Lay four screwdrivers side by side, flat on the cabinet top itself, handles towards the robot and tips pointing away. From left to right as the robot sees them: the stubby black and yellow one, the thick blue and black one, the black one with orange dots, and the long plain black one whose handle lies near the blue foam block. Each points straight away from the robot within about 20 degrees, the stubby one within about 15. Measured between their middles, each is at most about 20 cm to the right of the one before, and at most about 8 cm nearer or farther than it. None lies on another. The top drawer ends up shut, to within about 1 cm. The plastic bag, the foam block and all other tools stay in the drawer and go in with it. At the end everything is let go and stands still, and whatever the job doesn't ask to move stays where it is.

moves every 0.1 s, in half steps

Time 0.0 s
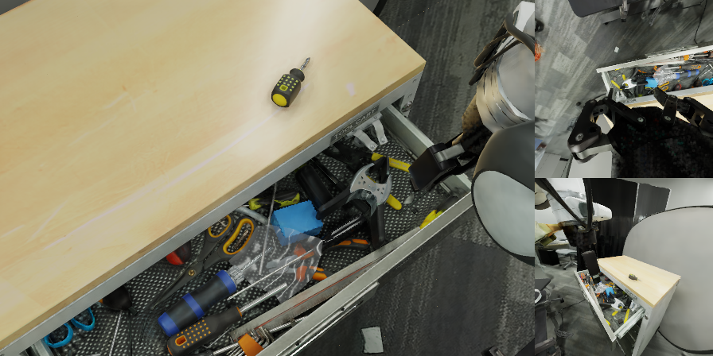C561 R558664343494598518410503456088e604551233

R481502519498510500474
R462504538496522498474
R424506576490540499477
R392510608486554497489
R369516633482566499500
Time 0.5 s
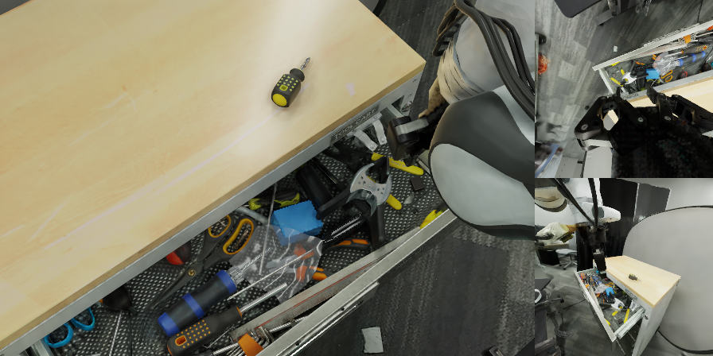C561 R549663351498598517403502474062e598550243

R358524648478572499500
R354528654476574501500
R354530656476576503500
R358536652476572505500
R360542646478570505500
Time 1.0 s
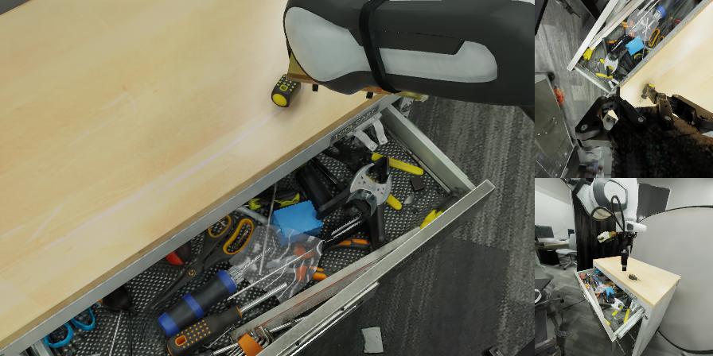C561 R525667376501600506402500519063e579556274

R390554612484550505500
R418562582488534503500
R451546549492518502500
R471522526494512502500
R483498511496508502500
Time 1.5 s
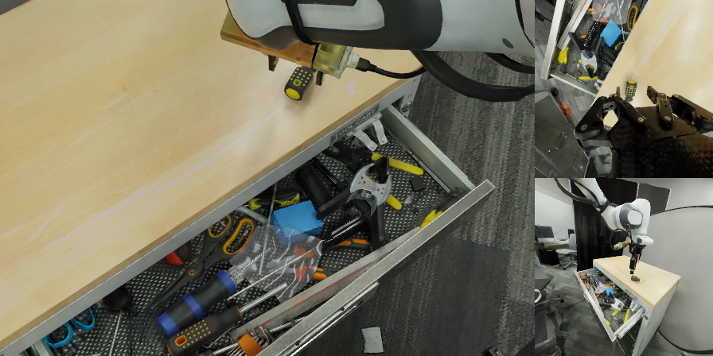C561 R514677388501600501406500535063e570567290

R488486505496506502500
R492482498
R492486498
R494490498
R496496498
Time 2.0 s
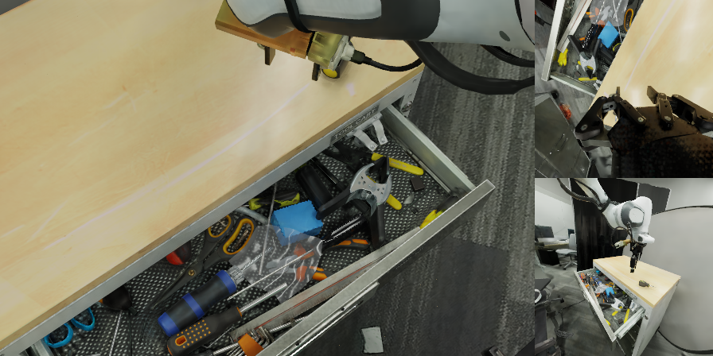C561 R513675388500600500407500537063e569567291

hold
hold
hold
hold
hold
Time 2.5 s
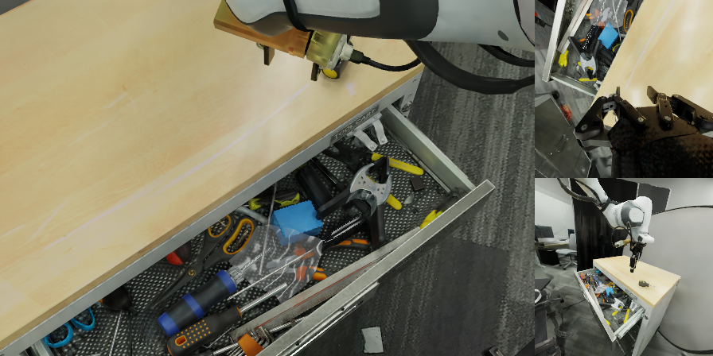C561 R513675388500600500407500537063e569567291

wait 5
R515500521
R532500540500504500500
R555502555
R571504560500506500500
R565506551
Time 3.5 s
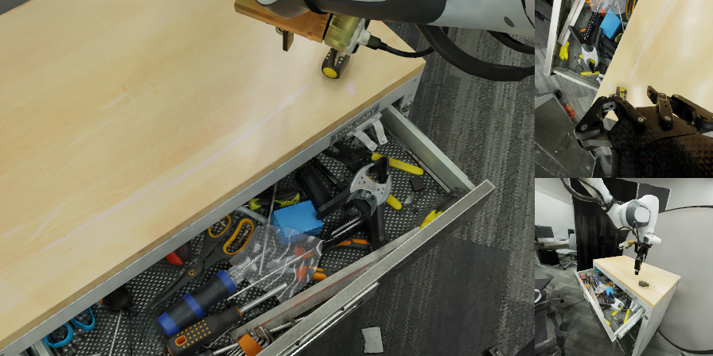C561 R520676395501600501409501541063e570569293

R563514549498504502500
R561524549
R540542540
R520558531
R501562522
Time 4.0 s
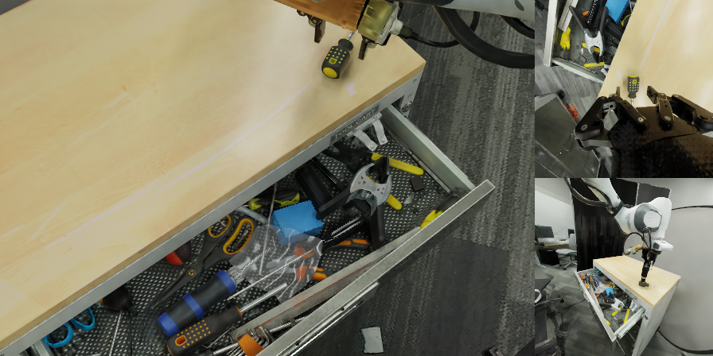C561 R530681402501600499410501544063e571572298

R489560521
R487552519
R487546519
R492530508
R500516500
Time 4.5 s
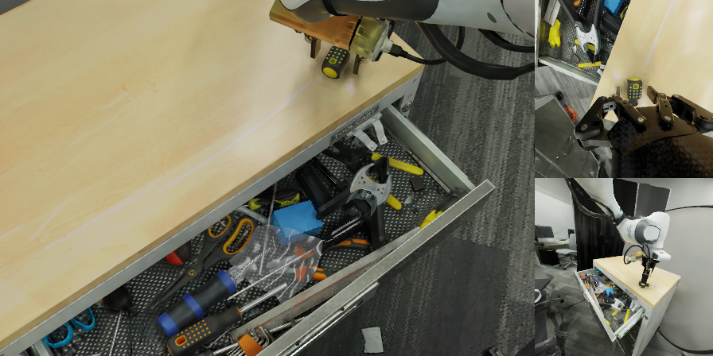C561 R529691403502600498410502544063e569576302

R500504498504498504460
R500498498504498504460
R502498498502498504460
R502498496502496502460
R502498496502496502463
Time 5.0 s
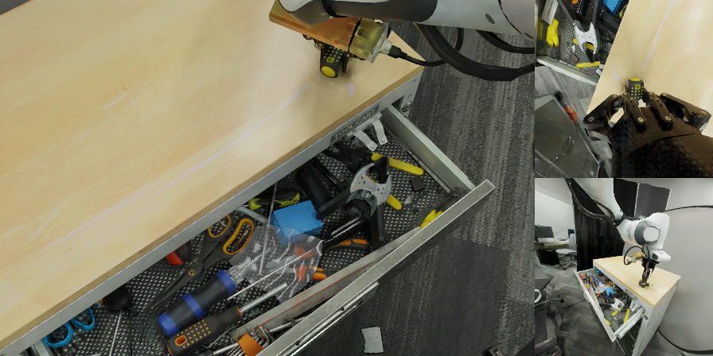C561 R529691403501600499410502544030e569577302

R502498496502496502470
R502498494502498502470
R504498494500498502470
R504498494
R504498494
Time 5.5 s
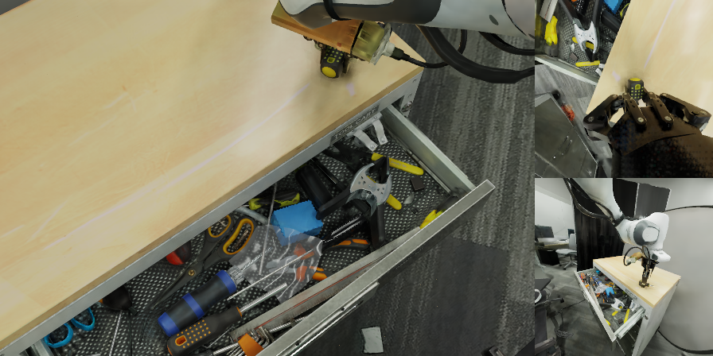C561 R529691403500600500409500542030e570576302

R502498496
hold
R498480500
R498464502
R498436502
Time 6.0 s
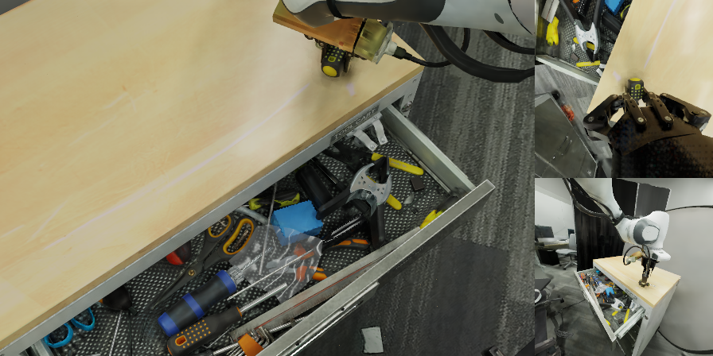C561 R529689403500600500409500542030e571575301

R500414500
R502412498
R502420498
R502448500
R502474502
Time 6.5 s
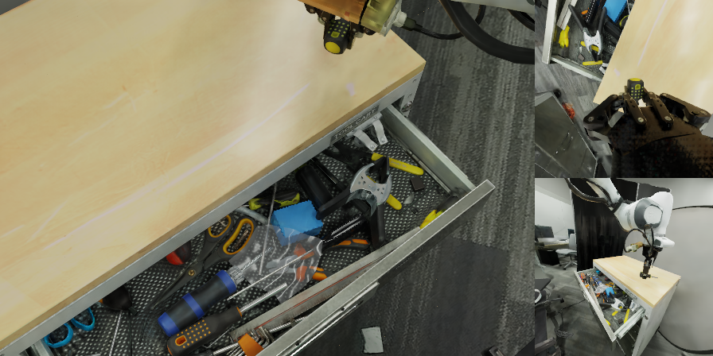C561 R529676402499600501409499542030e572570297

R502492504
R502500506
R500500508
R499500510
R499502512
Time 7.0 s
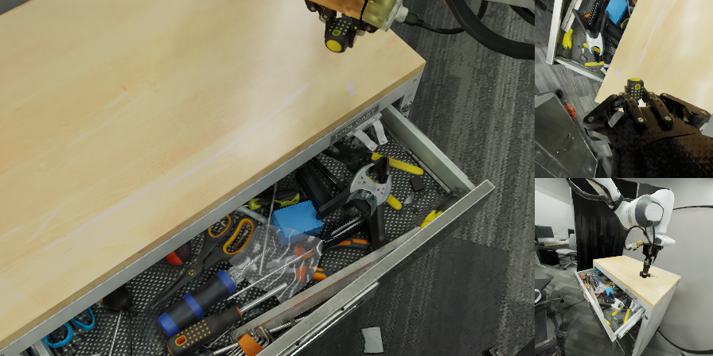C561 R529675402499600499409500542030e572570297

R499504510
R500504506
R500502504
hold
hold
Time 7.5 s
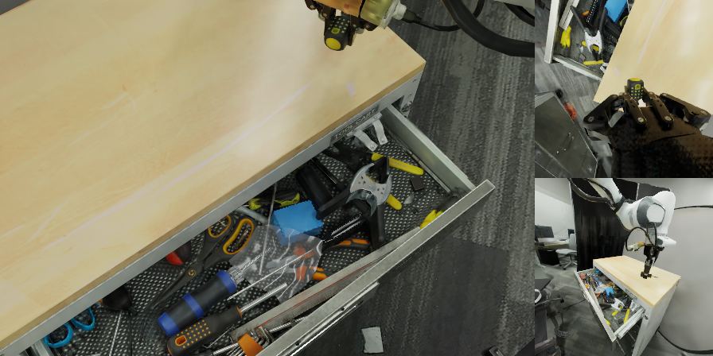C561 R529676403500600499409500542030e572571298

hold
hold
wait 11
R479500477500486500490
R458498458500470500490
R418498422500440500490
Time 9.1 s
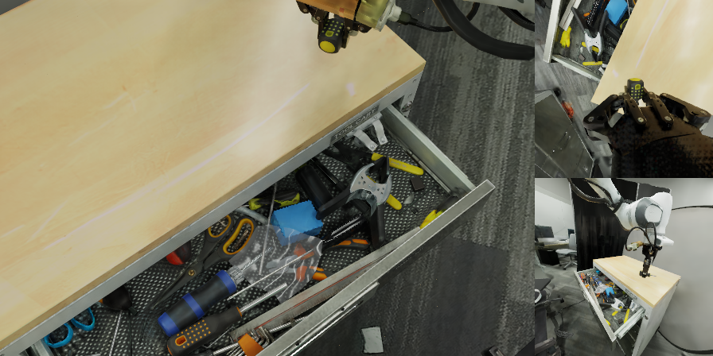C561 R525676401500600499407500536030e571571297

R386498394502416500490
R367496373502402500490
R361496367504394502490
R363496369504390502490
R367498375504390504490
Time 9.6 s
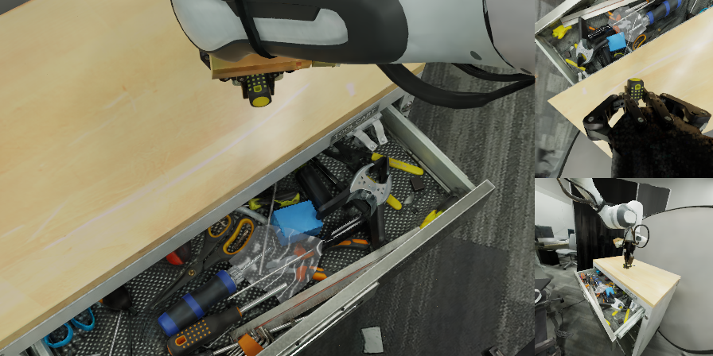C561 R499675377502600498403501476030e566567290

R389524406504408504490
R409550437504426504490
R445568479504452504490
R466578510504472504490
R479580527502484504490
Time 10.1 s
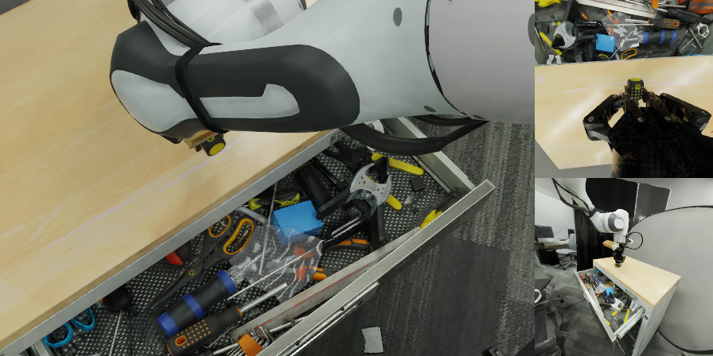C561 R485682364502600499418501443030e562569288

R482576533502490504490
R482556531502492506490
R482536529504494506490
R483520525504494506490
R485508523504494504490
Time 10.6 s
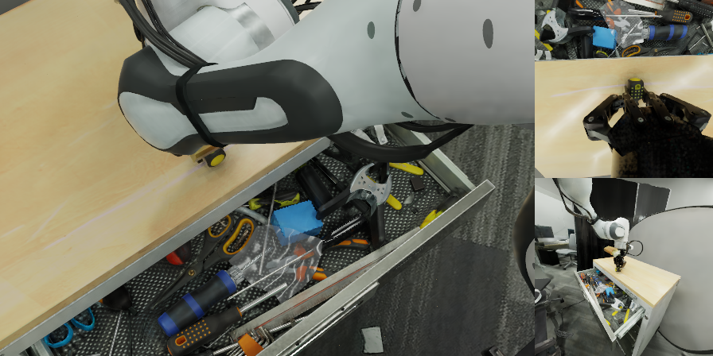C561 R484691366502600499419501442030e560572292

R487506521502496504521
R487506521502496504521
R487508519502496504521
R489508517502496504512
R493508512
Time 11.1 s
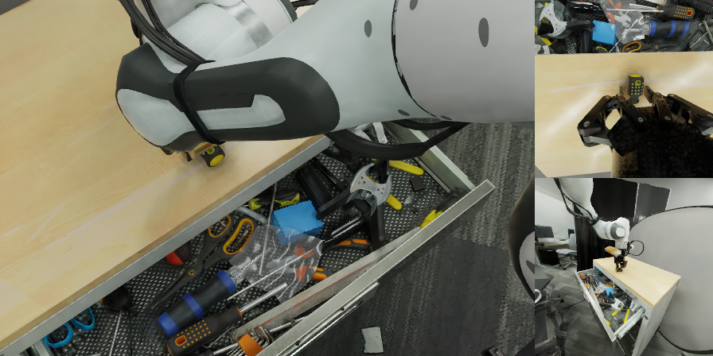C561 R483691368501600500420501440051e559573292

R496506508
R498504504
hold
R498498496
R500496496
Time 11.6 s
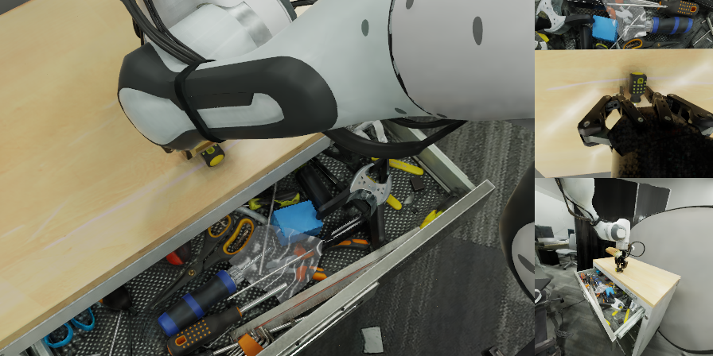C561 R483692369500600500420500440050e559574293

R500496496
R502498498
R502470498
R504444498
R529412484502482498500
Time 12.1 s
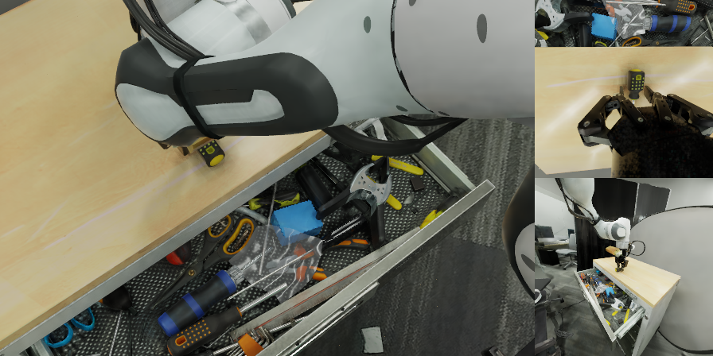C561 R482689370499600501421500439050e560573292

R558390465502462494500
R599412443504434492490
R632444423505414490490
R655478408507402488493
R661496401512398491500
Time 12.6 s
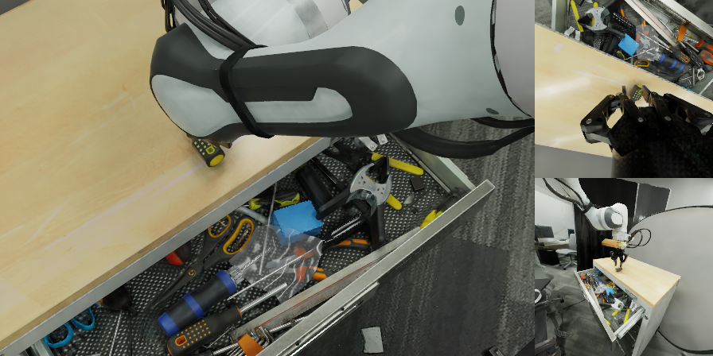C561 R496677364502600504457505410040e570562282

R661502399514396493500
R661500399514394497500
R661498401516394499500
R659498401514396501500
R645528410512404505500
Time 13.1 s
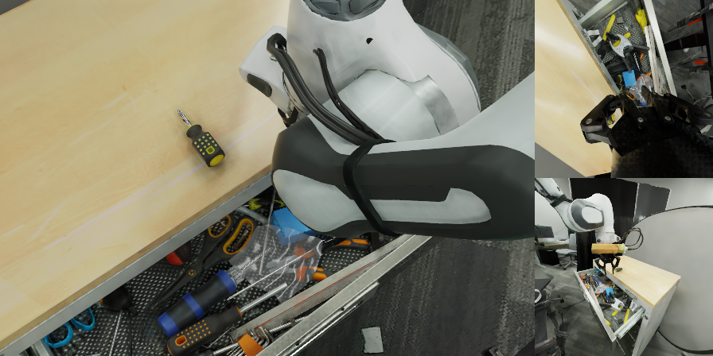C561 R519680352499599511518511402040e581553266

R632558419512410507500
R589592445508438508500
R550616467504464506500
R515610487502484504500
R496602500500494504500
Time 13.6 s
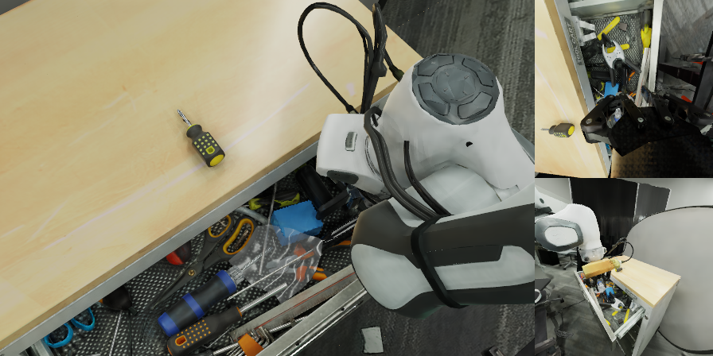C561 R536694343492599515555517418040e584551263

R492570506
R496542508
R497516510
R499502510
R498498508
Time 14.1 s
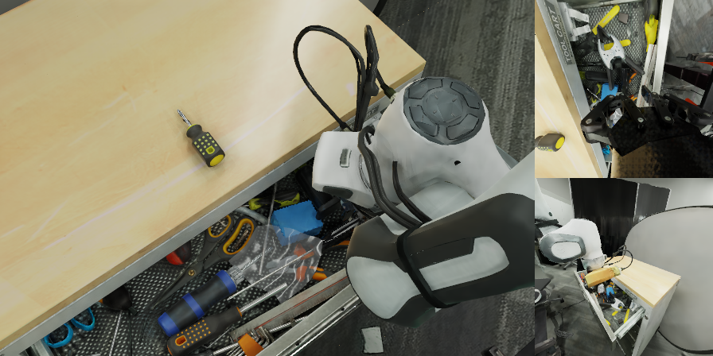C561 R535703344490599514556517419040e580554271

R500498504
hold
hold
hold
hold
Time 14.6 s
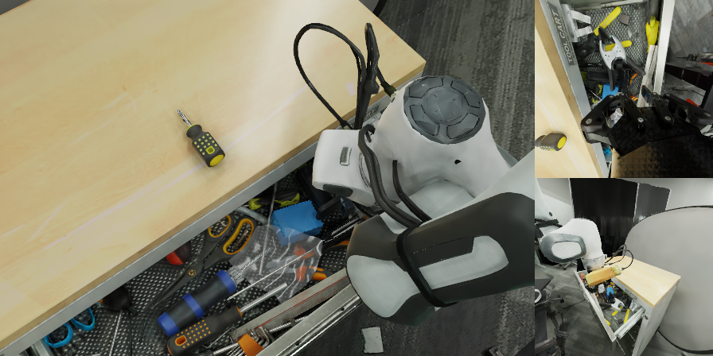C561 R535703344490598515556518419040e580554271

R498522506
R497542512
R493562516
R491576521
R487564523
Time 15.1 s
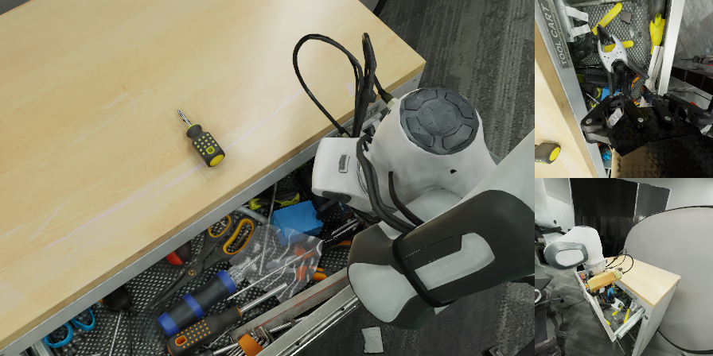C561 R535708346490598515556518419040e578557277

R483546523
R481528525
R479516525
R483516519
R487522513
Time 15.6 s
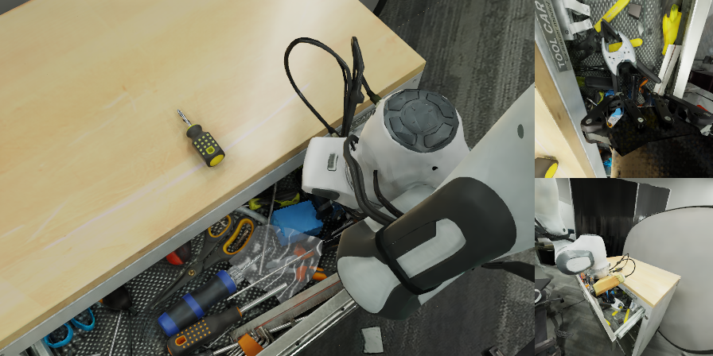C561 R532714349490598515556518419040e574561284

R490528509
R490530509
R492524506
R496518504
R498510502
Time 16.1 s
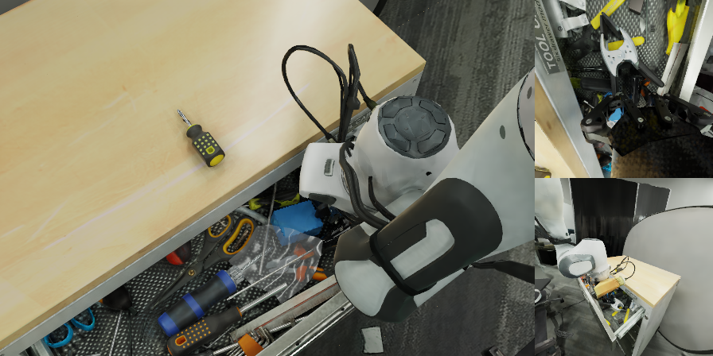C561 R532718350490598514556517419040e572563287

R500508500
R500508500500502500460
R500508500500502500460
R500508500500502500464
R502504496500502500475
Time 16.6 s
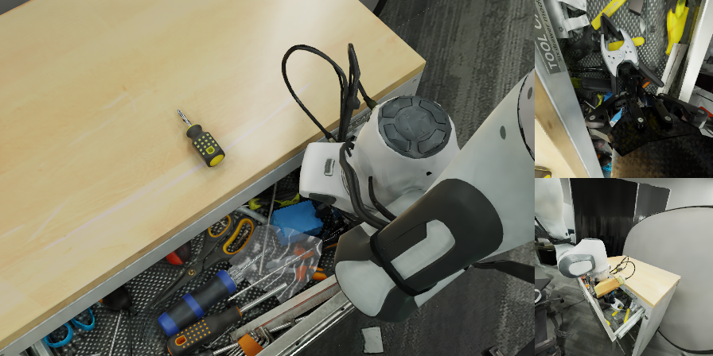C561 R532718350491598515556517419023e572563287

R502504496498502500478
R502504494498502500478
R502504494498502500478
R502504494
R502504494
R502504494
R502504494
R504494496504502494490
R508486498509502485490
R510476499515502475490
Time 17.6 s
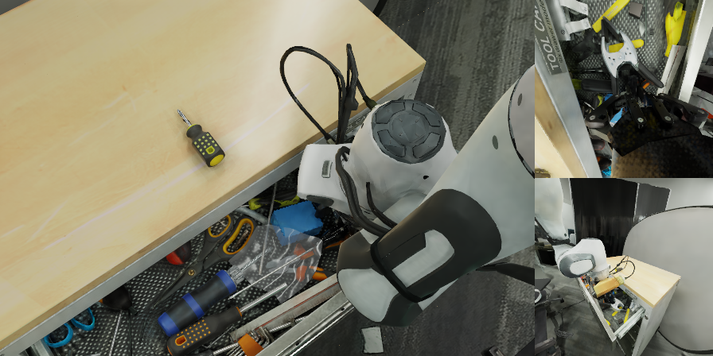C561 R533718350494598518556518419023e569563284

R508472500515502477490
R508458502519502473490
R510452503518500471490
R512448507520502469490
R517442515520502471490
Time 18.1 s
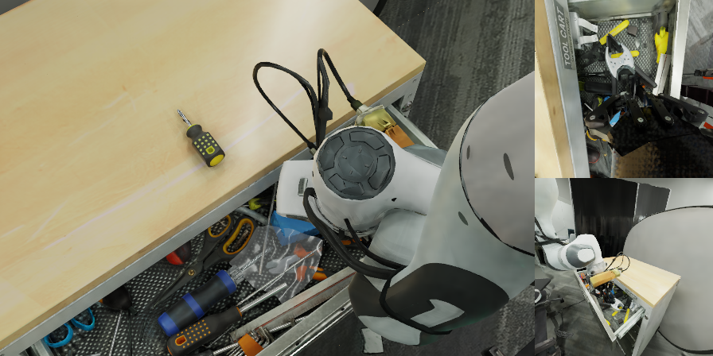C561 R535713350512595529560516422023e560562273

R525438523520502471490
R544440538515502479490
R561442547511502485490
R573446554506502494490
R581448554
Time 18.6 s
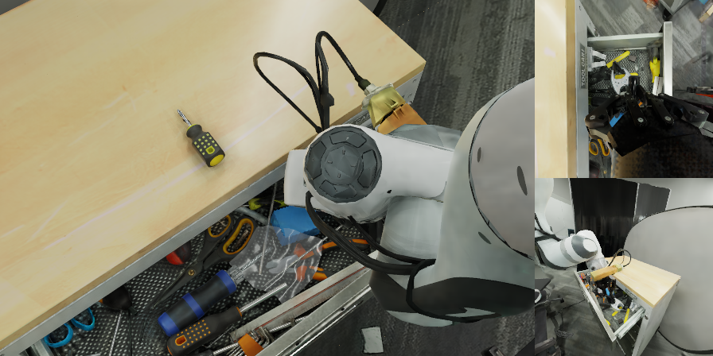C561 R544705358523590537562516423023e560560269

R556460537
R556462535
R556462535
R544468528
R550462533
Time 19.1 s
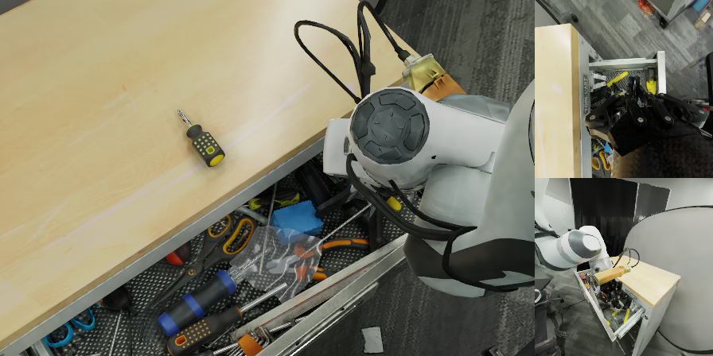C561 R556701364525590537560515422023e566558271

R554458541
R542462534
R518432529487498513490
R489404523475500521490
R461378514465502528490
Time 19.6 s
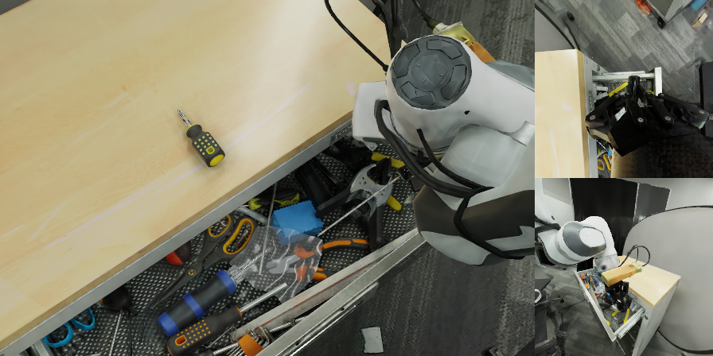C561 R562695370522593531559513420023e573556272

R440360507460502534490
R440372495462500532490
R445392489467498528490
R463430488477496519490
R477462489487496513490
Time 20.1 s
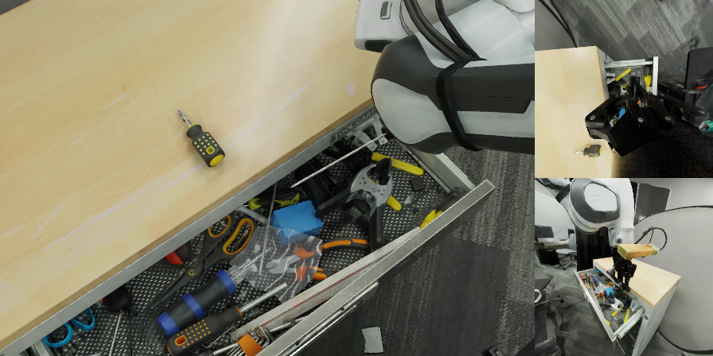C561 R554676372508599513555506417023e584553268

R487482489490496509490
R491490488494496506490
R491490490494496504490
R494488492494498504490
R494488494496498504490
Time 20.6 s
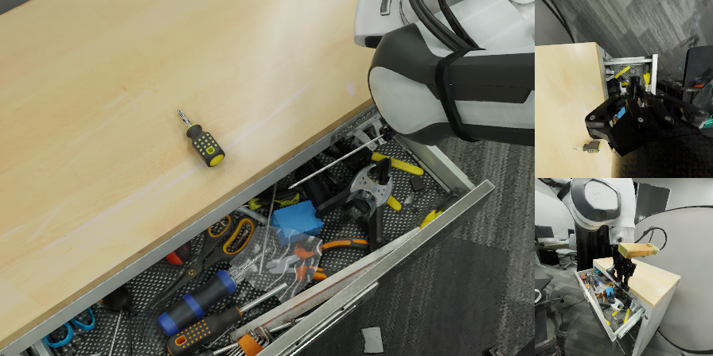C561 R553676371507599511556505417023e585552268

R496488498
R498490498
R500494498
hold
hold
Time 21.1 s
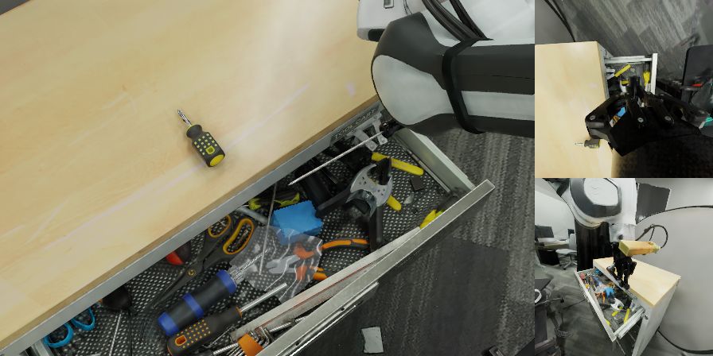C561 R552674371505599510557505418023e586552267

hold
R500504498
R500504498
R500504498
R500504500
R502504500
R502504500
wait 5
R495500512500514500490
R487500523500530500490
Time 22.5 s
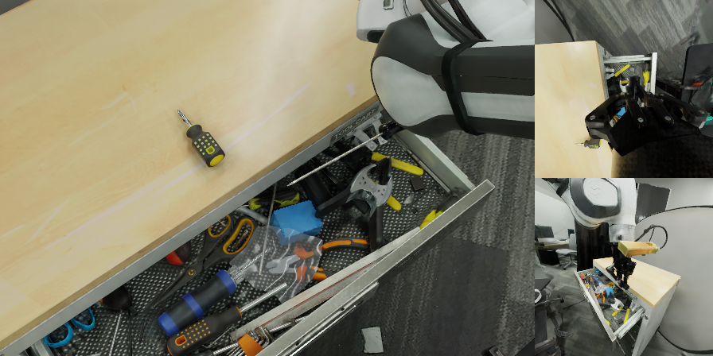C561 R552674370505599510554505416023e585552268

R476500543498556498490
R467500560498576496490
R460500576496590494490
R454502585496598492490
R453504591496602492490
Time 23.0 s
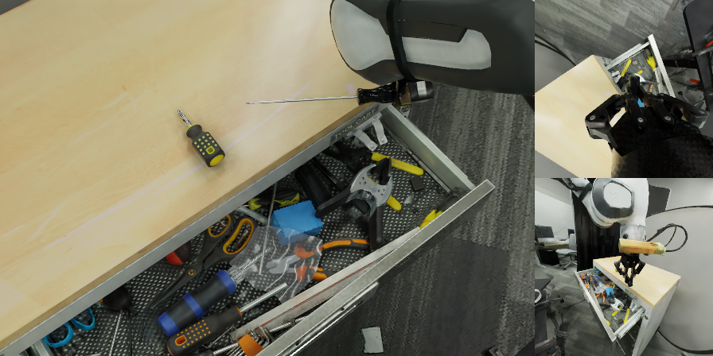C561 R546673378506600504507504400023e574557273

R453506593496602492490
R453506593496604492490
R455506593494604494490
R453512593494602494490
R451520593496600496490
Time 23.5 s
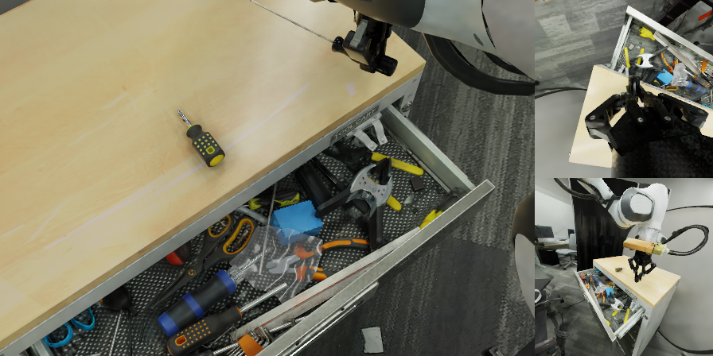C561 R538674391506600495444500417023e560568285

R454540585496580494490
R458558574498562494490
R467568556498538494490
R474568541498520494490
R480560531498510496490
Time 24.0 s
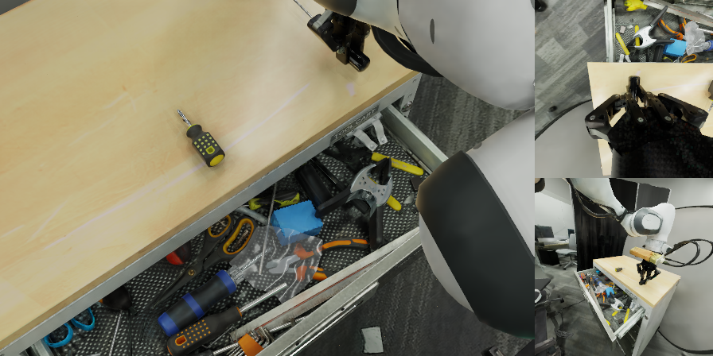C561 R533684401506600492421500438023e553580295

R481552527500506498490
R483534523
R487522519
R489510519
R489504515
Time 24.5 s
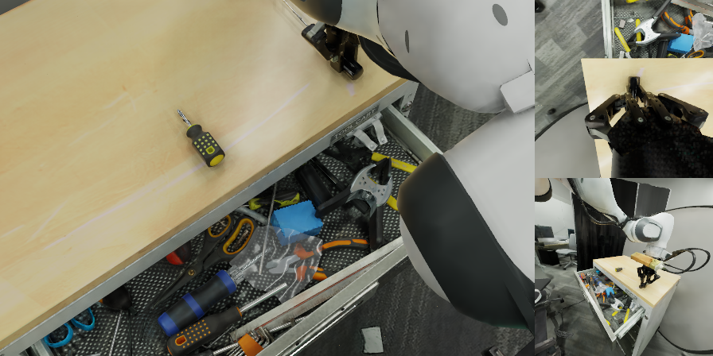C561 R532690402506599491421499439023e551584298

R491504515502502500523
R491504513502502500523
R491504513502502500523
R491504513502502500514
R493504510
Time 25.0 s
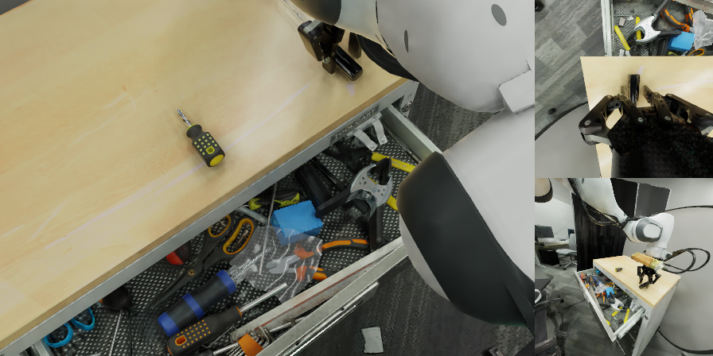C561 R531690403506599491421499439046e551585298

R496504508
R498502504
hold
hold
hold
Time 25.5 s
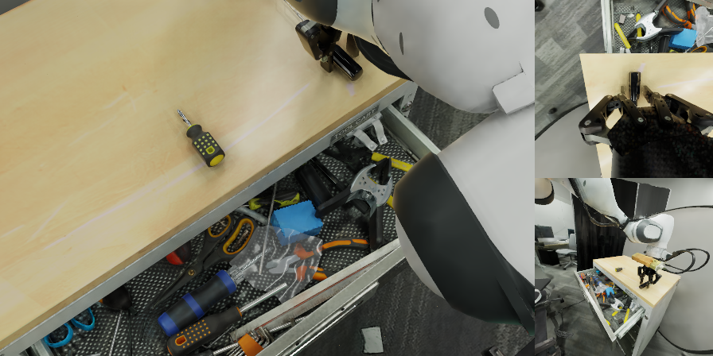C561 R531690404506599492420500440046e551585298

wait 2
R500470498
R500440498
R486412463498518502500
R476390423496536504500
R457412366496560506500
R442444321497576510500
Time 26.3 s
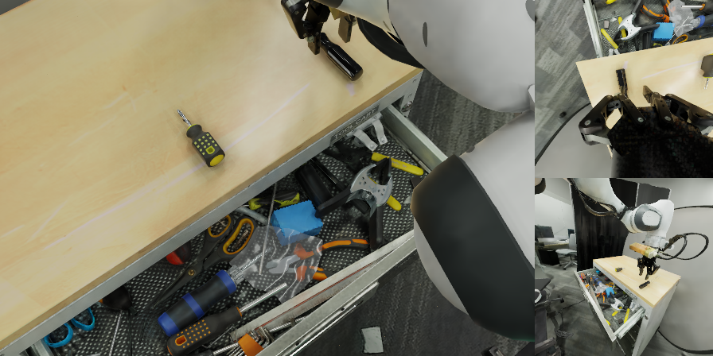C561 R524678399501600493409498458046e553578292

R435478287497586512500
R434500273499590514500
R440508269499590516500
R446508269501590516500
R454504278503588514500
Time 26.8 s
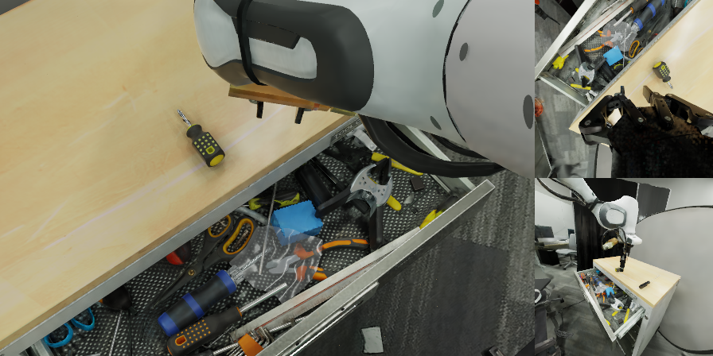C561 R507677368491600500402491515046e560561271

R475502323501562512500
R477500335501558512500
R491500374499544510500
R485504375503548510500
R486504389502540508500
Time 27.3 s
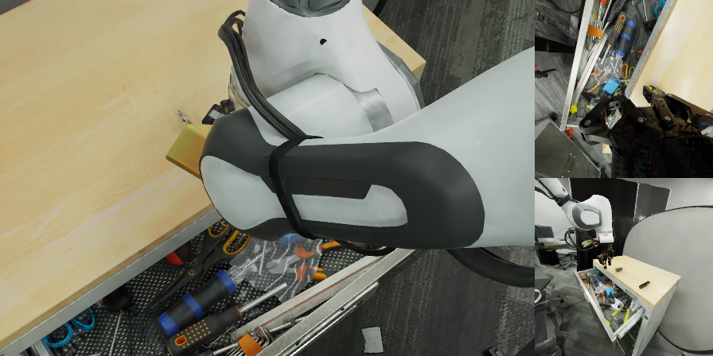C561 R499677345487599508415485550046e574553263

R475508377502544508500
R478508385502538508500
R470542385502542506500
R462576388504546506500
R470616421504534502500
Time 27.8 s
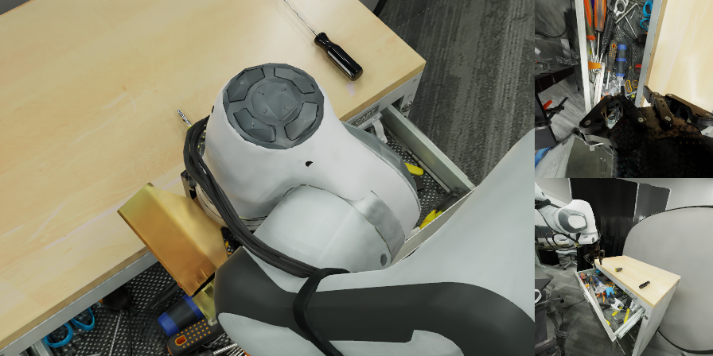C561 R491681327485598514434479573046e577552260

R480644457504520498500
R492642492502510496500
R499630514502504494500
R503588518504498494500
R501548514502494496500
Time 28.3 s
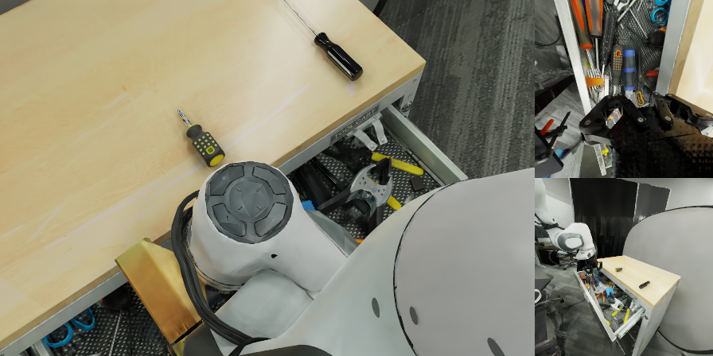C561 R488702324487598516441479578046e559559260

R500518506502494498500
R500504500500494498500
R504500496500494498500
R506502494498494498500
R508502494
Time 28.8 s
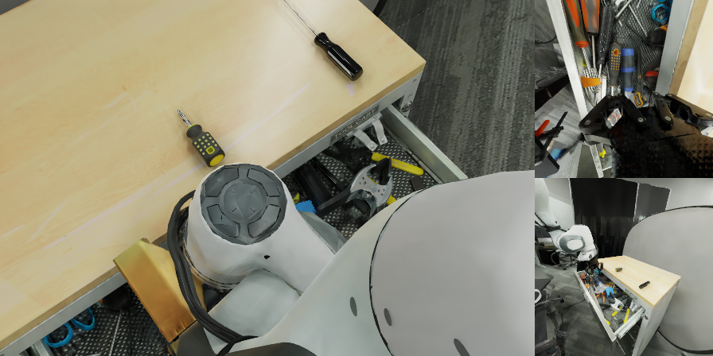C561 R488704326487598517440478577046e556560261

R508502494
R508502494
R506502492
R506502494
R504500494
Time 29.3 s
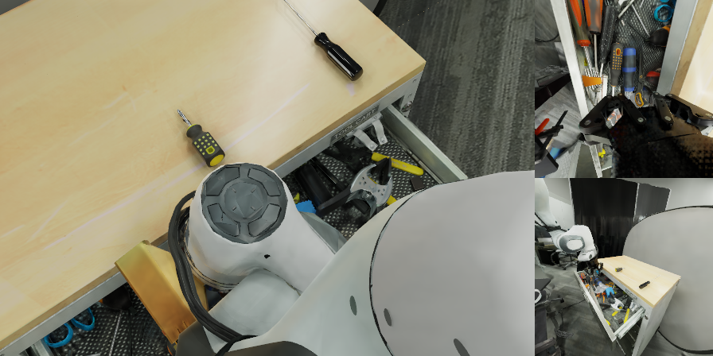C561 R488704325487598516439479576046e556560261

R504500496
R502498498
hold
hold
hold
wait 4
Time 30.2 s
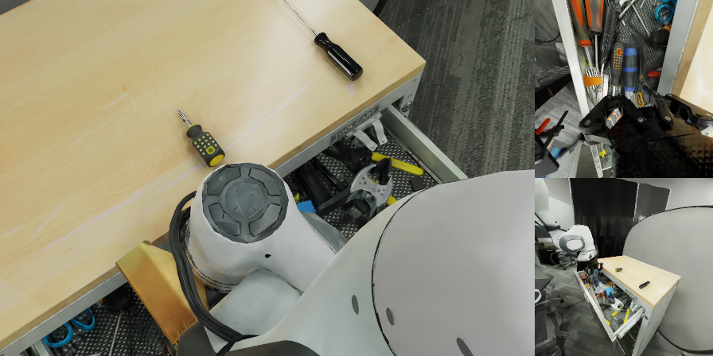C561 R488704325487598516439480577046e556560261

hold
hold
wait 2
R493520512502498502500
R487538525
R486554533
